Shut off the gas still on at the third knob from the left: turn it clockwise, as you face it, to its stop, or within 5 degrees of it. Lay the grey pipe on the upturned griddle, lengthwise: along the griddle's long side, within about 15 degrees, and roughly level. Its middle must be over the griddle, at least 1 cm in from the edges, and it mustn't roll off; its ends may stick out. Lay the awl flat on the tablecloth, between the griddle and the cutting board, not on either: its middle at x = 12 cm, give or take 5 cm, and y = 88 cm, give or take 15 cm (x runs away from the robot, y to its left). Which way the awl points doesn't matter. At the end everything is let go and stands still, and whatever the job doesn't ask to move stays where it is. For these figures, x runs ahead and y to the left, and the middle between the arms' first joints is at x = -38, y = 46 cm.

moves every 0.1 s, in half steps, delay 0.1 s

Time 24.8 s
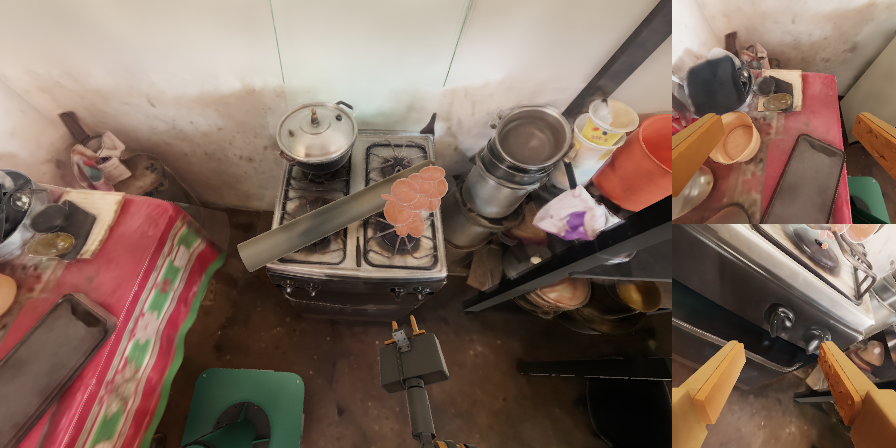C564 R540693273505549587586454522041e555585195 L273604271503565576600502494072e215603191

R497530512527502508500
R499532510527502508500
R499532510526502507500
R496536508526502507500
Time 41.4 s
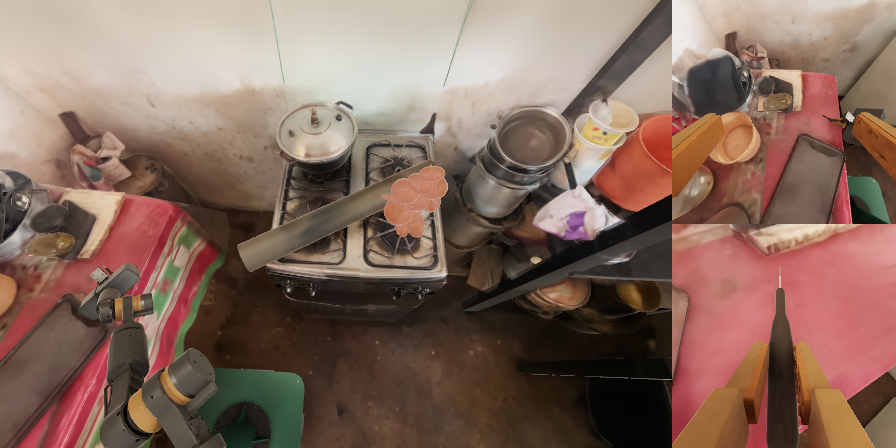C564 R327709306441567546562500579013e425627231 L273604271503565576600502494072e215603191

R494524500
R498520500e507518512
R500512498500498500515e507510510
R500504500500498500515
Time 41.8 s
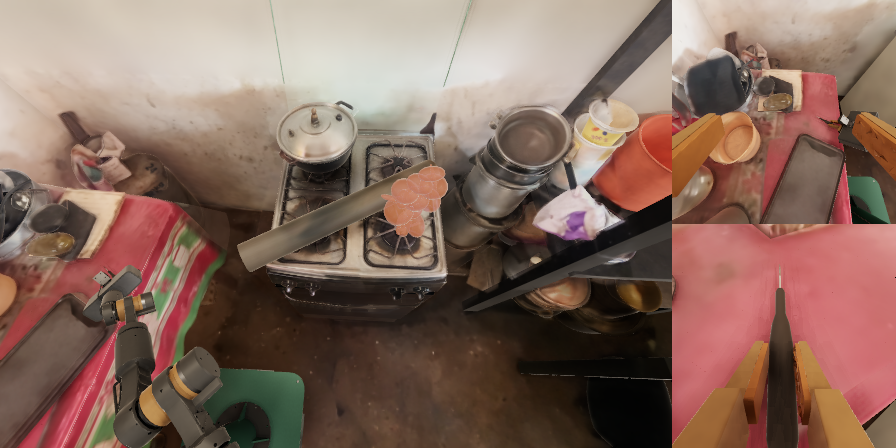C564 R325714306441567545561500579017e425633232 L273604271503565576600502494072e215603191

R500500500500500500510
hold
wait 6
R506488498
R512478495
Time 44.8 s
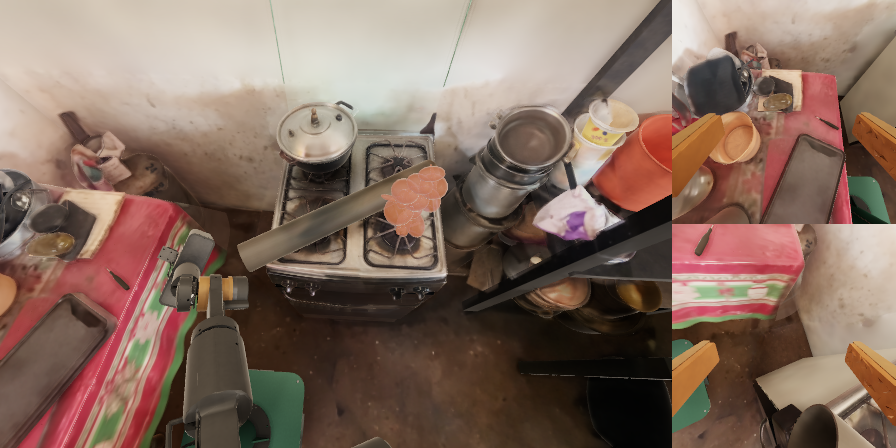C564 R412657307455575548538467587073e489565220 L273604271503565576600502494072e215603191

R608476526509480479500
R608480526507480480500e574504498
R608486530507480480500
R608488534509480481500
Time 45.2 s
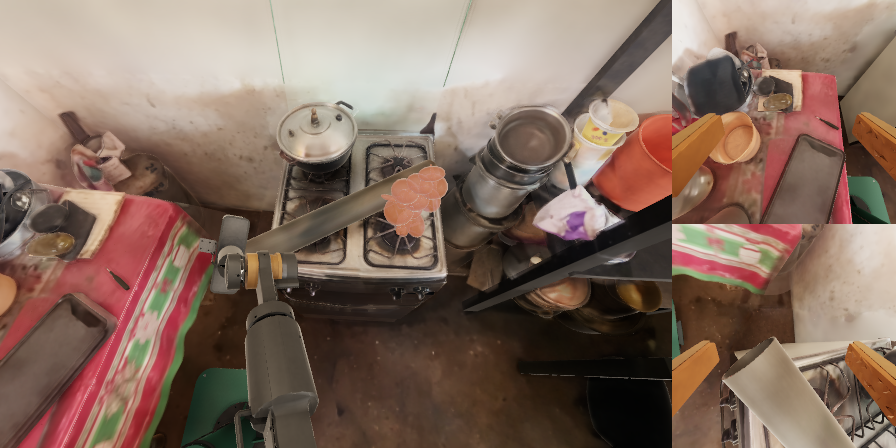C564 R436653312461579546516456588073e503565218 L273604271503565576600502494072e215603191

R606492534509480481500
R606496532507480480500
R606498532507482480500
R606498534509480479500
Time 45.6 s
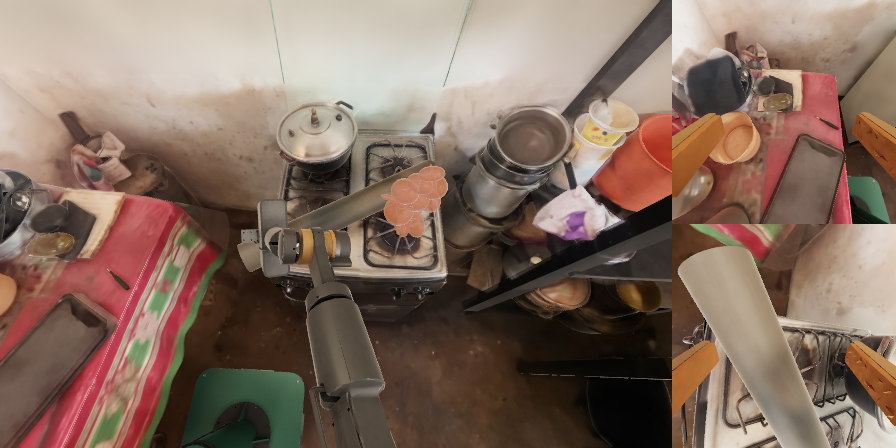C564 R462651320467583545492450586073e516569219 L273604271503565576600502494072e215603191

R604502534509480481500
R602506534507482482500
R588510531505486486500
R574512528501490490500
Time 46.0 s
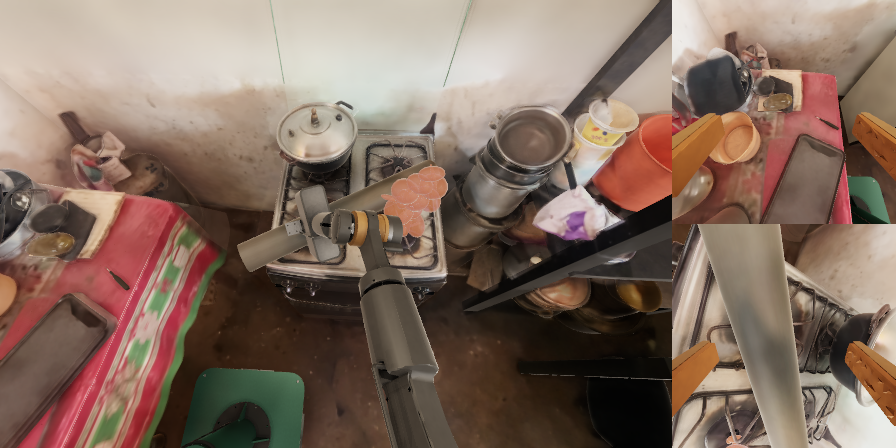C564 R481652326472585545474448581073e524573221 L273604271503565576600502494072e215603191

R570516526499494490500
R568518528502494492500
R566522528500494492500
R564524528500494492500
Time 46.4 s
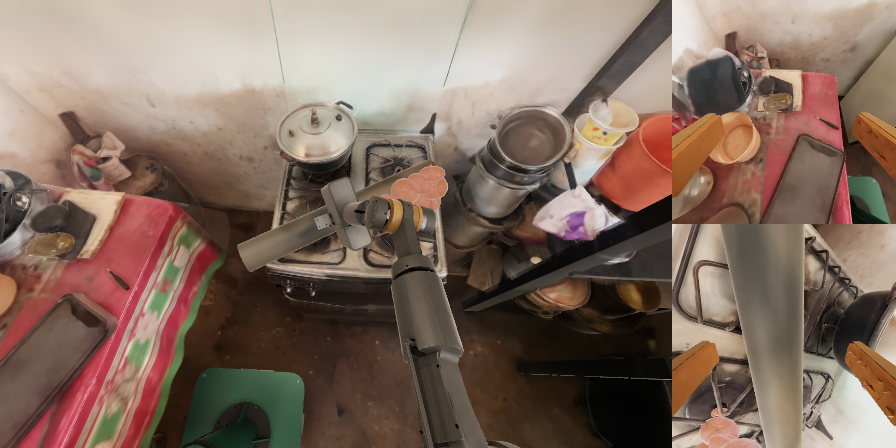C564 R499656332476587544465450579073e530579225 L273604271503565576600502494072e215603191

R547518521500496494500
R533512514
R514504507
hold
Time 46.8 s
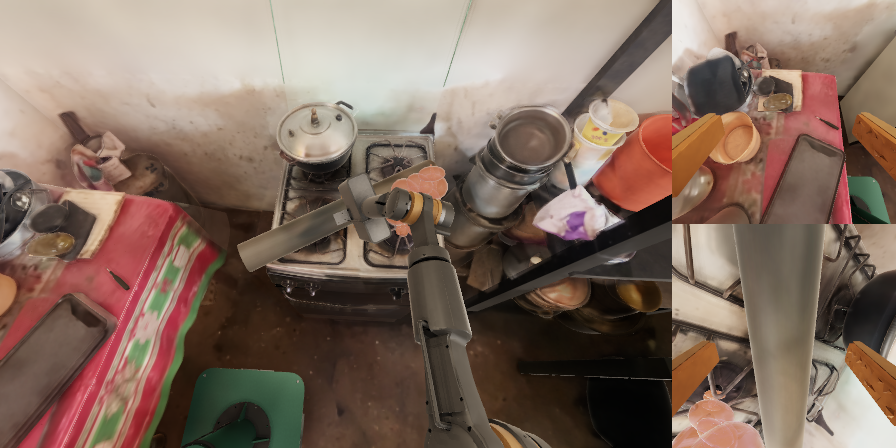C564 R506659336478587543462451578073e531583228 L273604271503565576600502494072e215603191

hold
hold
R498508502500498500500
R496514506
R495528512500498500500
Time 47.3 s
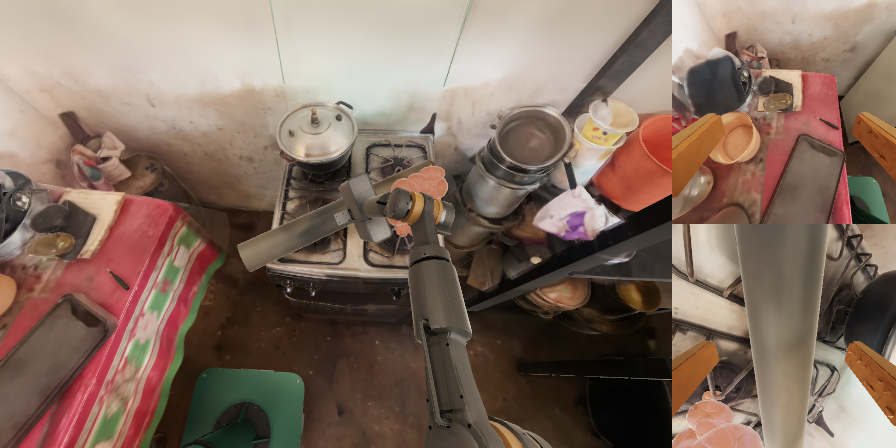C564 R506661336478588543461452578073e531584230 L273604271503565576600502494072e215603191

R491540519
R491540517500498500500
R493534514
R495524510
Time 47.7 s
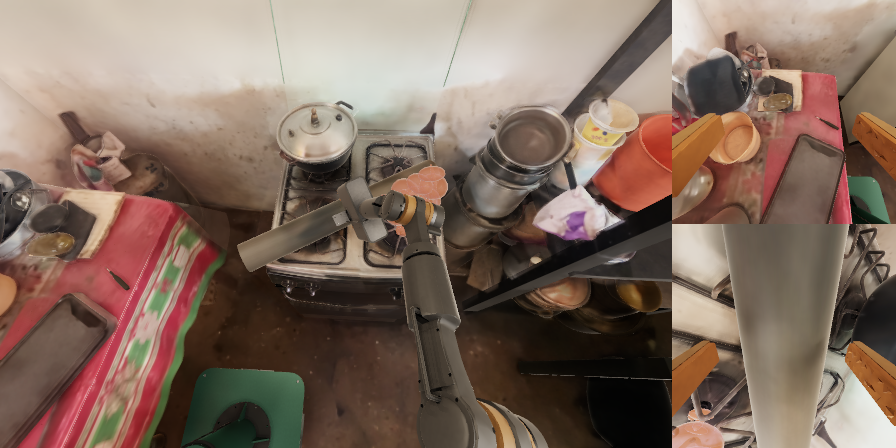C564 R505668339477587543460451578073e531587233 L273604271503565576600502494072e215603191

R496518506
R498510504
hold
hold
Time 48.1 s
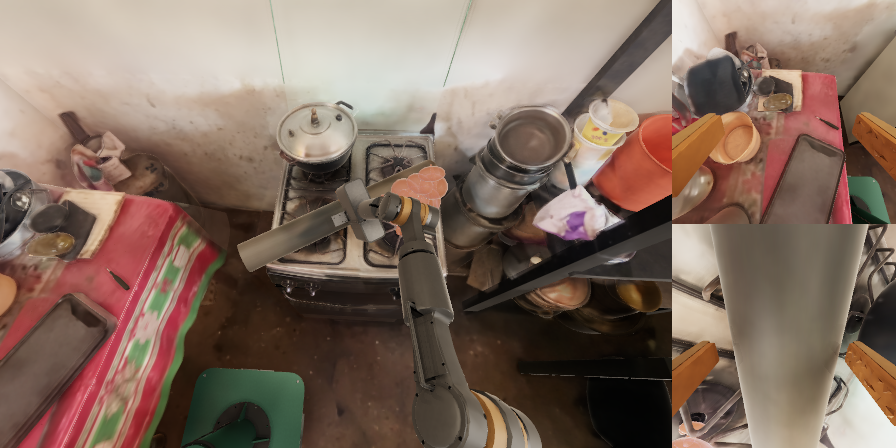C564 R504671340477587543460451578073e531589235 L273604271503565576600502494072e215603191

hold
R498504504
R494510506
R494512506
R496512508
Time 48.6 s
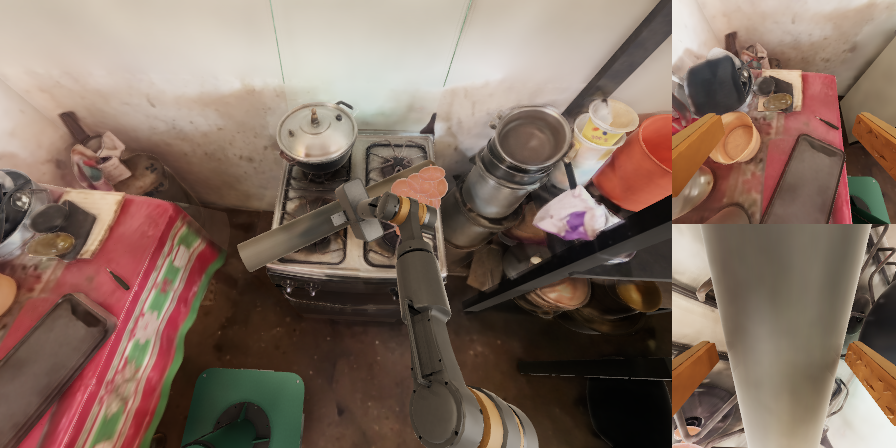C564 R503672341477587543460451578073e530590236 L273604271503565576600502494072e215603191

R498506504500500500460
R500502500500500500460
R500500500500500500460
R500500500500500500460
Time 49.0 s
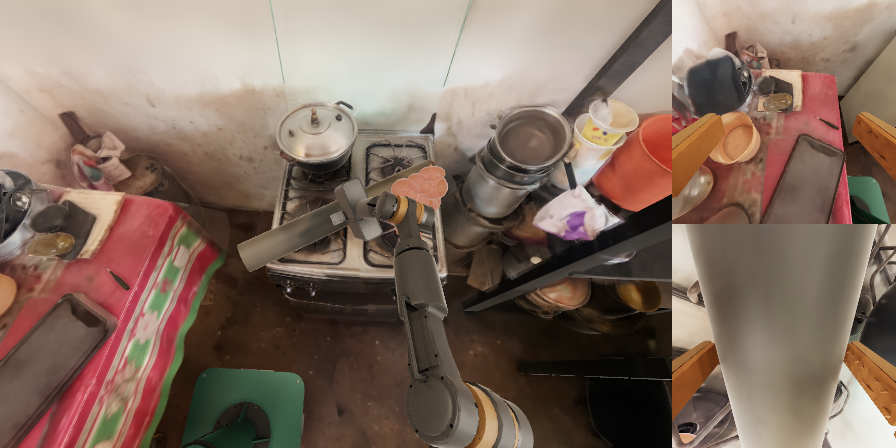C564 R503673342477587543460451578071e530591237 L273604271503565576600502494072e215603191

R500500500500500500460
hold
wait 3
R500500500500500500514
hold
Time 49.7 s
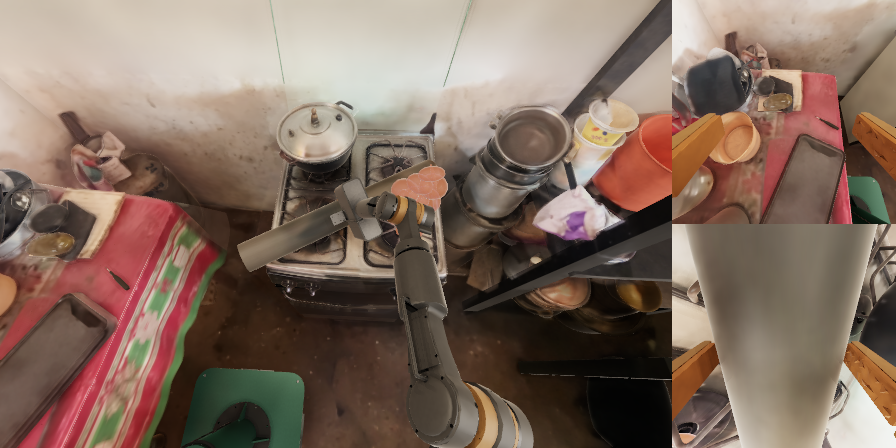C564 R503673342477587543460451578071e530591237 L273604271503565576600502494072e215603191

hold
hold
hold
hold
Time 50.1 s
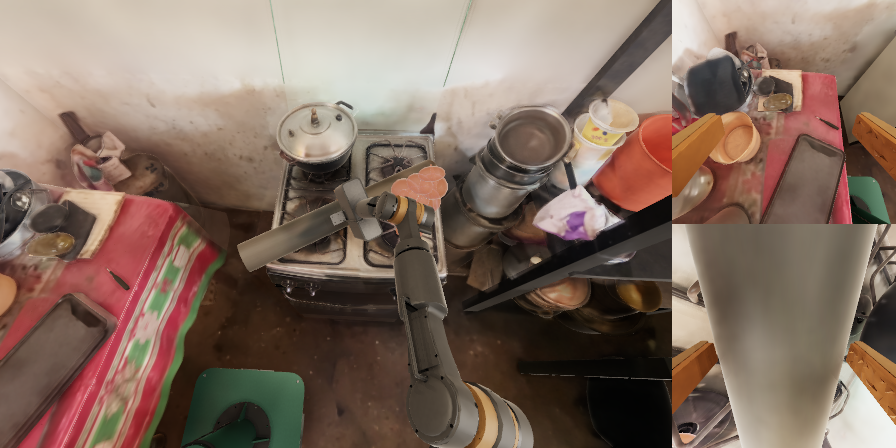C564 R503673342477587543460451578074e530591237 L273604271503565576600502494072e215603191

hold
R502494498
R504488494
R506482492
R505478490
R502494498
R498508504
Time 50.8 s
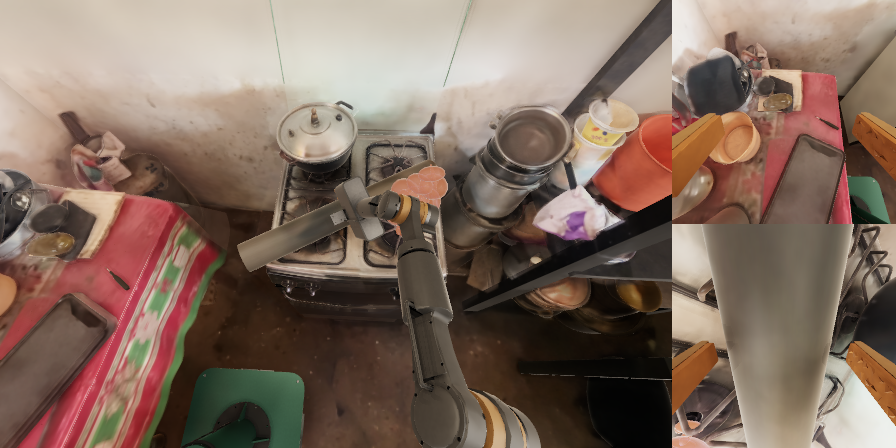C564 R503669341477587543459451577074e530589235 L273604271503565576600502494072e215603191

R498506502
hold
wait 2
R500504502
R500508502
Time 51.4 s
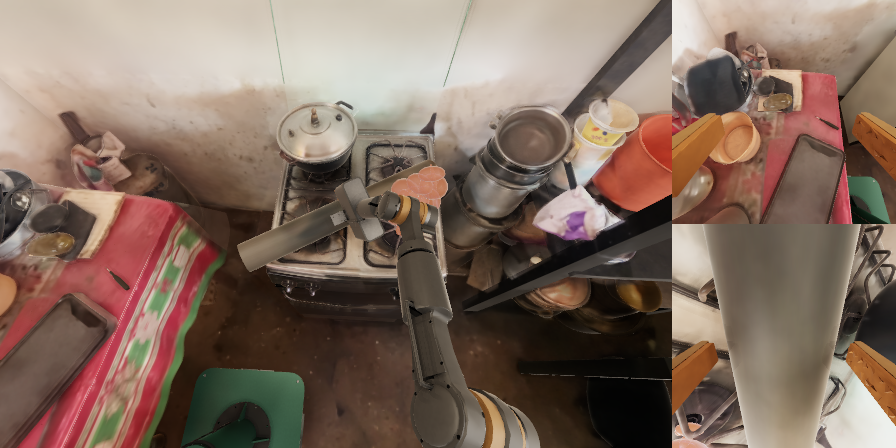C564 R503670341477587543459451577074e530589235 L273604271503565576600502494072e215603191

R498510500
R498510500
R500508500
R502506500
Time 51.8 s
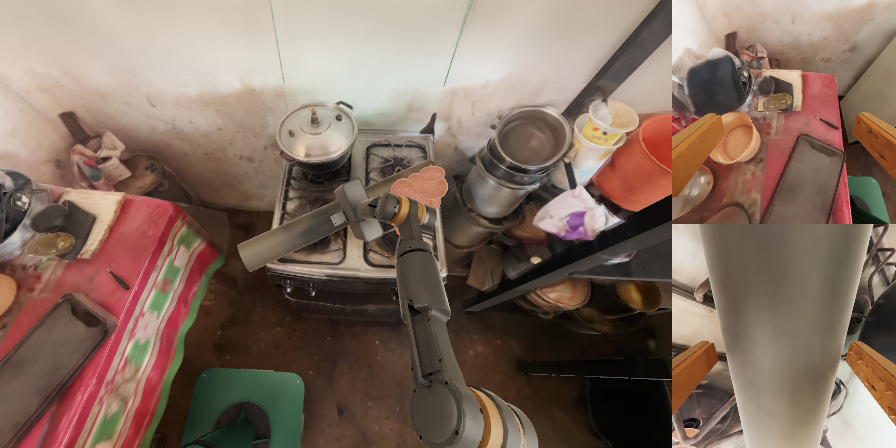C564 R503672341477587543460451577074e530590236 L273604271503565576600502494072e215603191

R500504500
hold
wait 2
R500500502502502500500
R500500502504502502500
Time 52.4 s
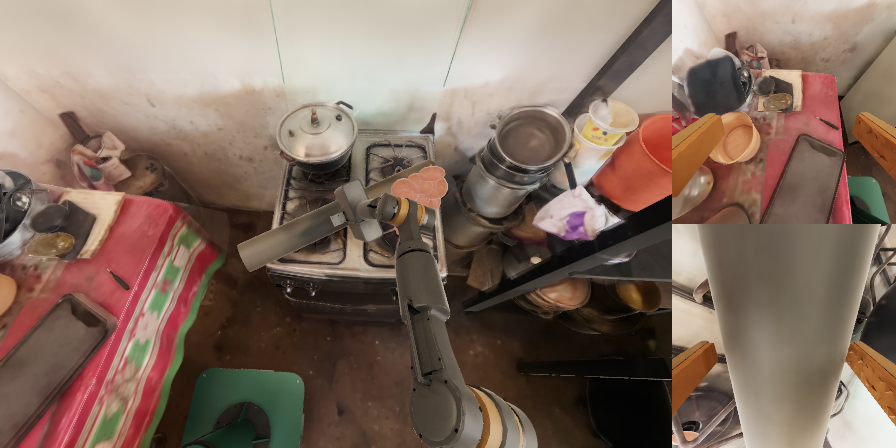C564 R503673342477587543460451577074e531590236 L273604271503565576600502494072e215603191

R500502500506500504500
R500500502510500505500
R500500502510500505500
R500502500508500506500
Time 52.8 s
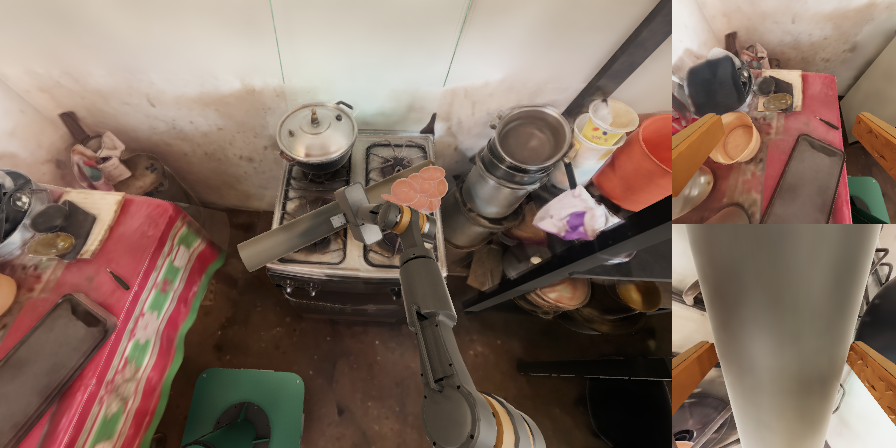C564 R503673342474584548461446575074e534591234 L273604271503565576600502494072e215603191

R498504502
R498504502
R500502500500502500460
R500500500500502500460
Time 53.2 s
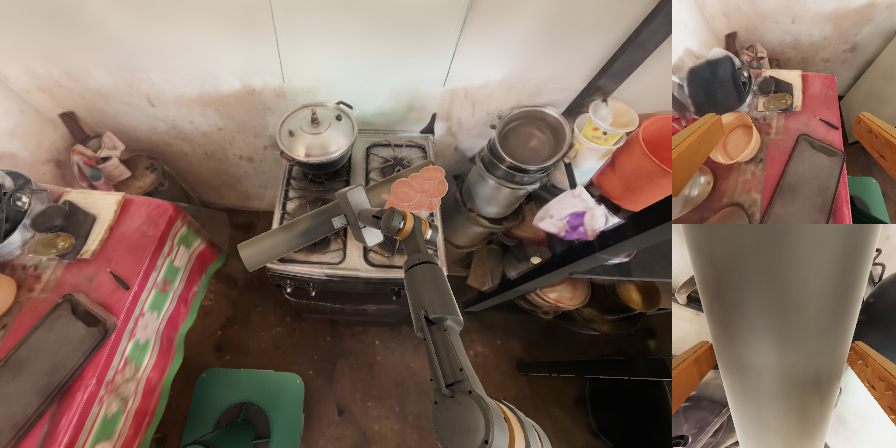C564 R503674342473582550462443573073e536591233 L273604271503565576600502494072e215603191

R500498502502500500460
R500500502502500500460
R500500500500502500460
hold
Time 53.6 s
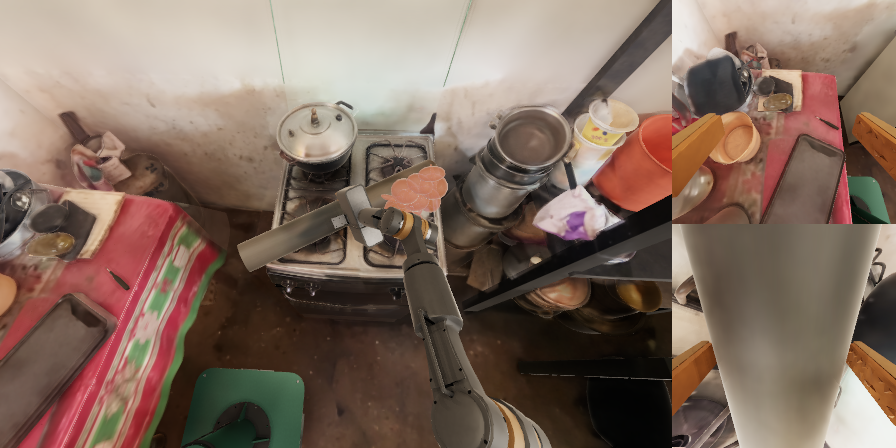C564 R503674342473582550462443573073e536591233 L273604271503565576600502494072e215603191

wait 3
R500498500
R500496500
R500492498
R500490498
R500490500
R500492500
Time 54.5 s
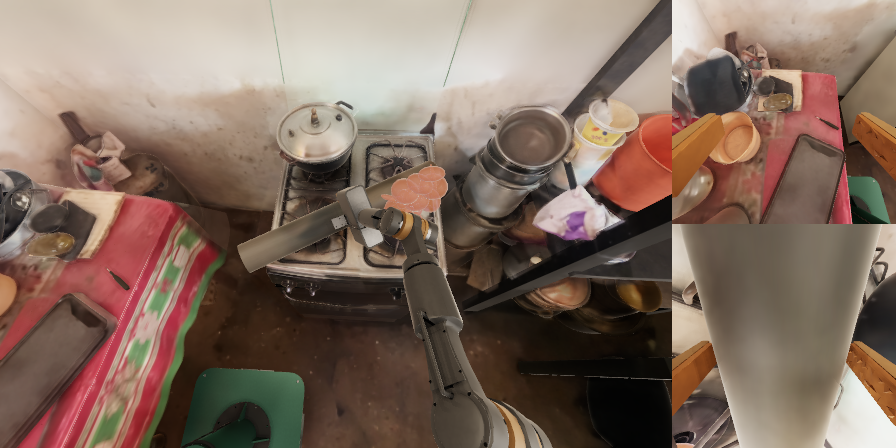C564 R503673341474583550462444574073e535590233 L273604271503565576600502494072e215603191

R500496500
hold
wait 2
R500494498
R500492498
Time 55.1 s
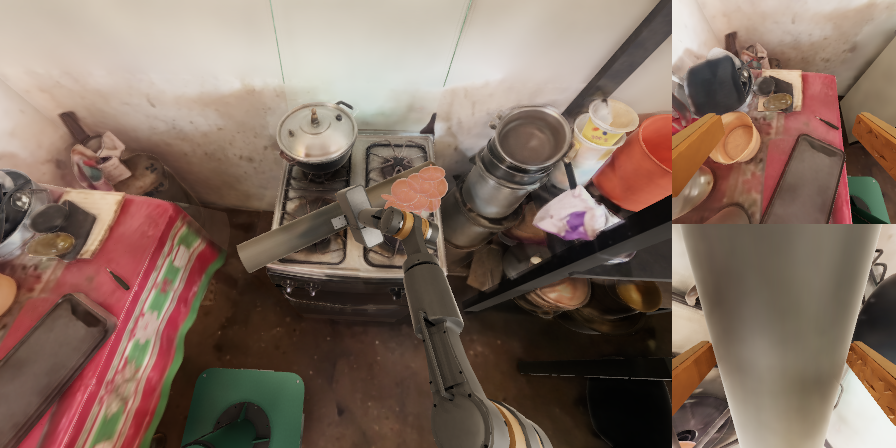C564 R503673341474583549462444574073e535590232 L273604271503565576600502494072e215603191

R500484494
R500478492
R500476492
R499476490
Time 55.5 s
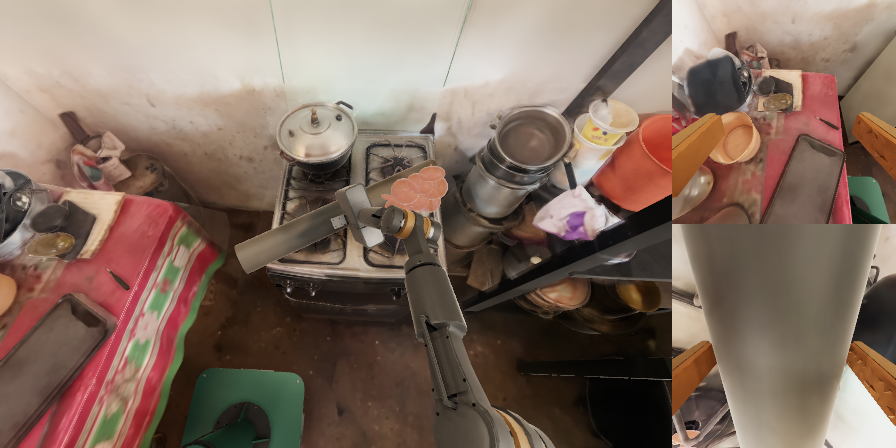C564 R503669340474583549462444574073e535588231 L273604271503565576600502494072e215603191

R500482494
R500490496
R500494498
hold
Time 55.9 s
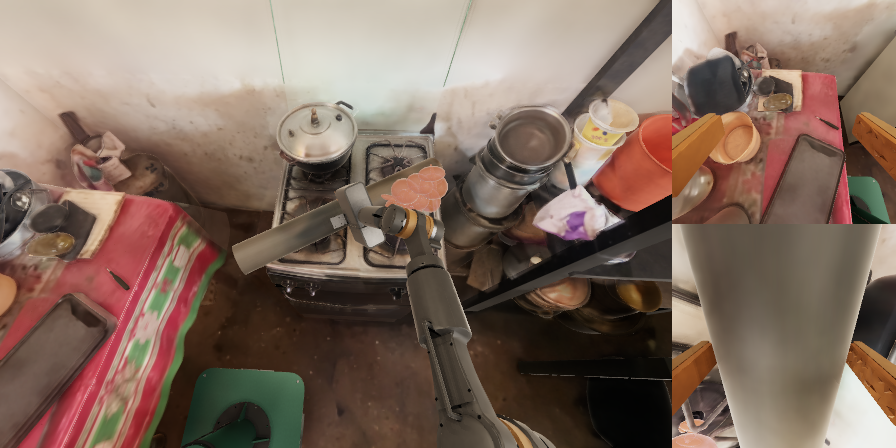C564 R503666338474583549462444574073e535586229 L273604271503565576600502494072e215603191

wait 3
R498498498
R498498494498500498490
R497494488494500496490
R495492484492500494490
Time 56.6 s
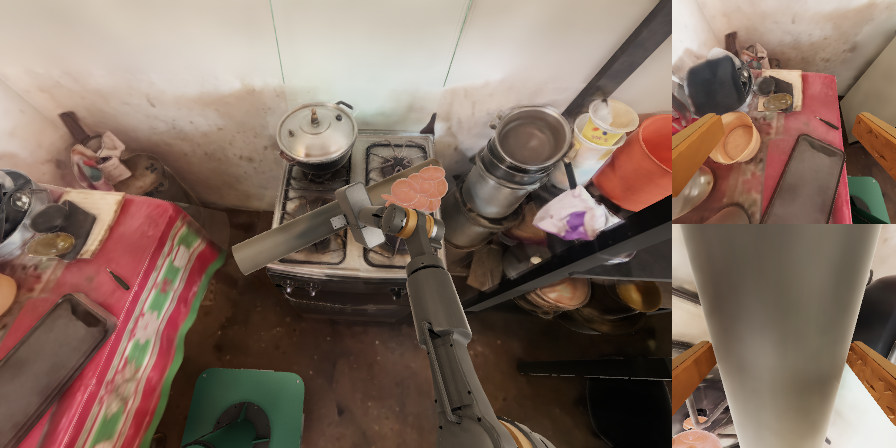C564 R503665337475584547462446575073e534585229 L273604271503565576600502494072e215603191

R491488476490500495490
R486484469486498493490
R478482465485498491490
R472480462485500491490
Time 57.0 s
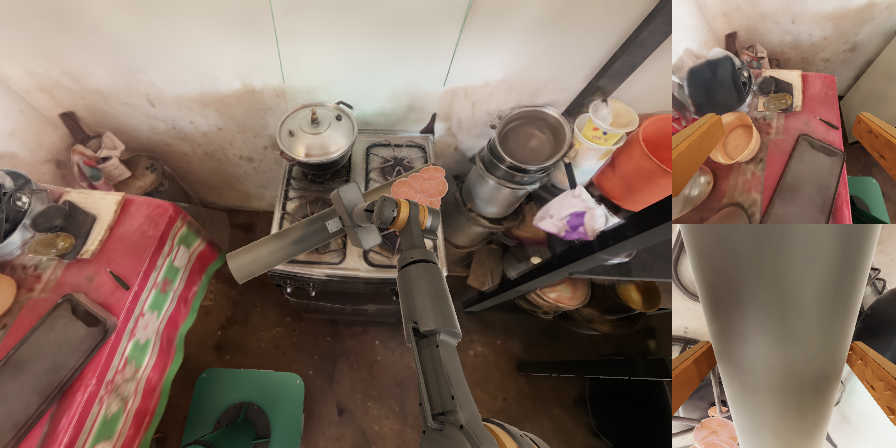C564 R500662331479590538459456580073e528581228 L273604271503565576600502494072e215603191

R458482460483500491490
R446484463483498491490
R434488470485496491490
R424490474485496491490
